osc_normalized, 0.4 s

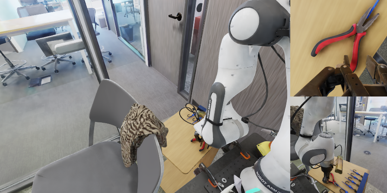R 269 -20 54, -2 5 -100, -85 -52 -1, 34. Camera 70 435 840, 65 -35 -67, -54 -83 -9

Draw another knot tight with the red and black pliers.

[-0.001, 0.001, 0.000, -0.006, -0.003, 0.001, 0.22]
